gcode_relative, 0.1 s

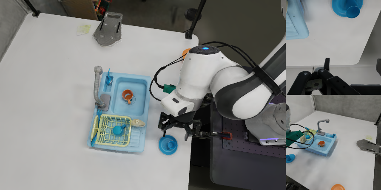R 396 126 233, 0 58 -81, -100 3 2, 80. Camera 513 174 829, 5 -31 -95, -99 -15 0

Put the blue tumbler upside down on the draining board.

G91 G1 X-3.0 Y-0.8 Z-13.2 A-0.1 B0.0 C0.2 S79.9
